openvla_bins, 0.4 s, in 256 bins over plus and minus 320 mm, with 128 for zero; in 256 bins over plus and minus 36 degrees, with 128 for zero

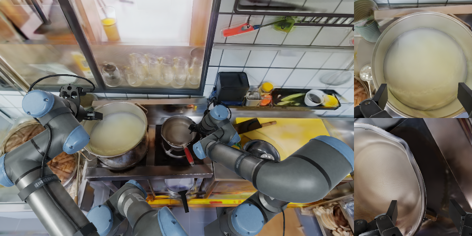R 114 105 1121, -27 43 86, 84 54 0, 68. L -377 0 806, 0 13 99, 100 2 0, 88. Camera 1091, 1 -57 -82

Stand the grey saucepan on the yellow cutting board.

126 131 135 128 128 128 132 128 128 128 128 128 128 255
